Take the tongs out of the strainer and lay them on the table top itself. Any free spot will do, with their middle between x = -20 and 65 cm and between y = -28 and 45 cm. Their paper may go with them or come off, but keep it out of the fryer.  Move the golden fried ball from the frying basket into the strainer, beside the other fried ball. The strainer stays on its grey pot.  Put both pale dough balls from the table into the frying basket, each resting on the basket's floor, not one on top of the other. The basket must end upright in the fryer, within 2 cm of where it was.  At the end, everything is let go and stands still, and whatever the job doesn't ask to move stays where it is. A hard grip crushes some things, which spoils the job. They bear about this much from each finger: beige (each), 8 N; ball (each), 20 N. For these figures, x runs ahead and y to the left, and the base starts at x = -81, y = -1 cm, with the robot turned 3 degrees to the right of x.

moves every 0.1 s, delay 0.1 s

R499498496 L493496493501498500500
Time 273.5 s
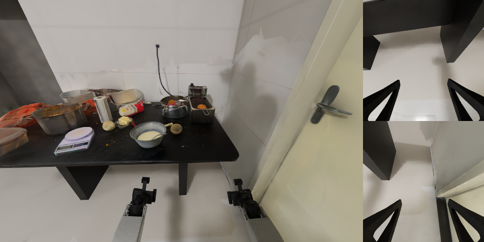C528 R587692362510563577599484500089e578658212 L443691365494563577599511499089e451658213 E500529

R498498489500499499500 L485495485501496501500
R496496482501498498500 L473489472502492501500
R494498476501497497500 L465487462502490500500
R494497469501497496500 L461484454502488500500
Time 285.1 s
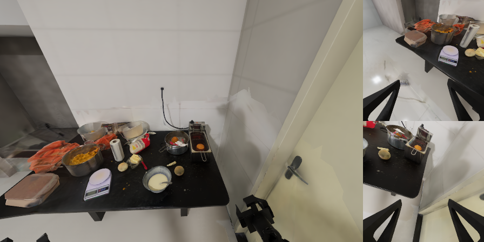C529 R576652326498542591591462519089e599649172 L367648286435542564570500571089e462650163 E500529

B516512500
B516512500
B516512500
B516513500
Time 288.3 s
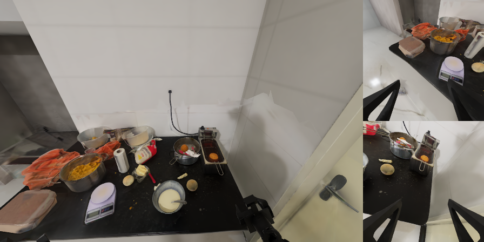C528 R572648327500542591591462517089e592646173 L363644291436542565571500570089e455646167 E500529

B516513500
B516513500
L500498500 B516513500
B516513500
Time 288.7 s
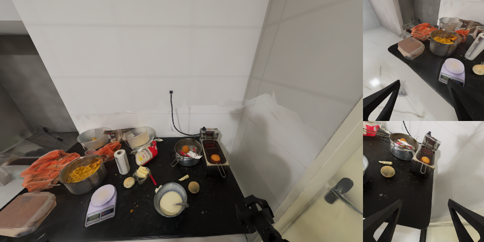C528 R573649327499542591591462518089e594646172 L364645288436542564571500571089e457647165 E500529

B516513500
B516512500
B516512500
B516512500
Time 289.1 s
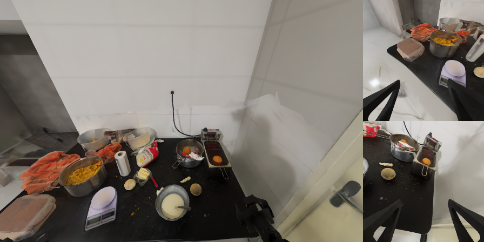C528 R574650324499542591591462518089e595647170 L365646285436542564571500571089e459648162 E500529

B516513500
B516513500
B516513500
B516513500
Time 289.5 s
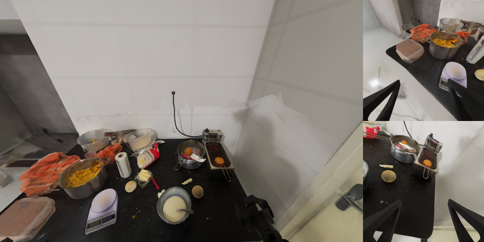C528 R572645323499542591591462519089e594642169 L363641284435542564570500571089e458643161 E500529

B516512500
B516512500
B516512500
B516513500
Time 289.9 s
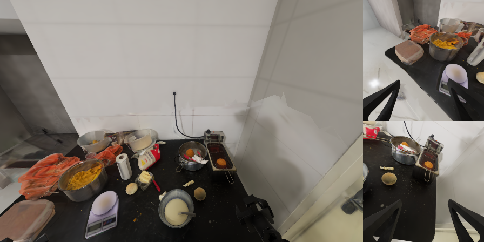C528 R574651329499542591591462518089e596648175 L365647290436542564570500571089e459648167 E500529

B516513500
B516513500
B516513500
B516513500
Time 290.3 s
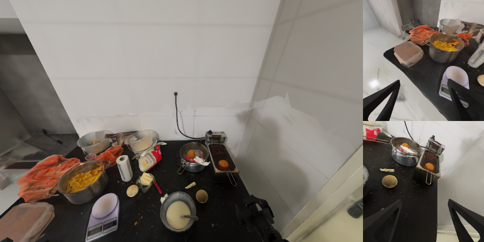C529 R573650327498542591591462519089e596647173 L364646286435542564570500571089e459647164 E500529

B516512500
B516512500
B516512500
B516513500
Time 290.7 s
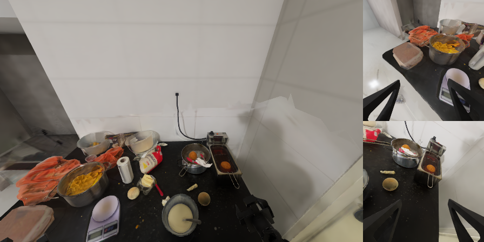C528 R575648328498542591591462519089e598645174 L366644287435542564570500572089e461646165 E500529

B516513500
B516513500
B517513500
B516512500
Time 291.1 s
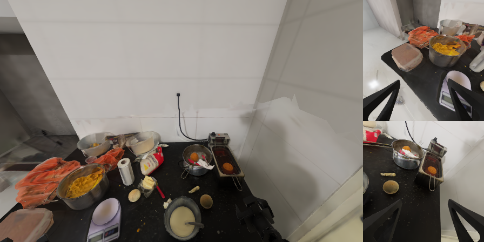C529 R576653327499542591591462518089e597650173 L367649289436542564571500571089e460651165 E500529

B516512500
B516512500
B516513500
B516513500
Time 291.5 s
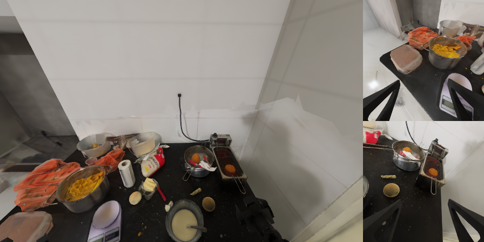C528 R574648326499542591591462518089e595645172 L365644287436542564570500571089e459645164 E500529

B516513500
B516513500
B516513500
B516513500
